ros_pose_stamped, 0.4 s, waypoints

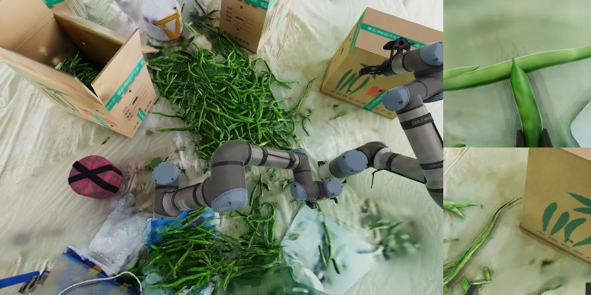R 368 -517 401, 47 -1 -88, 0 -100 1, 87. L -136 -251 21, 0 1 -100, -99 -15 0, 17. Camera -261 245 1196, 35 -6 -93, -7 -100 4
right_pose: {position: {x: 0.3681, y: -0.5170, z: 0.4013}, orientation: {x: 0.971, y: 0.004, z: 0.241, w: 0.006}}
right_gripper: {position: 0.0873}
left_pose: {position: {x: -0.1358, y: -0.2513, z: 0.0207}, orientation: {x: -0.757, y: 0.653, z: 0.002, w: 0.002}}
left_gripper: {position: 0.0169}

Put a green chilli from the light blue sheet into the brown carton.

left_pose: {position: {x: -0.1260, y: -0.2236, z: 0.1138}, orientation: {x: -0.757, y: 0.654, z: 0.001, w: 0.001}}
